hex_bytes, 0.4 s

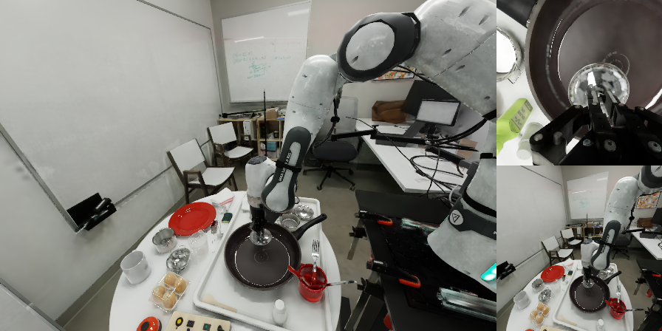R 5 594 533, -1 100 -1, -60 -1 -80, 16. Camera 694, -4 45 89, 100 8 0

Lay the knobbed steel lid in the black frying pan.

75B9D88E680280582DFFA
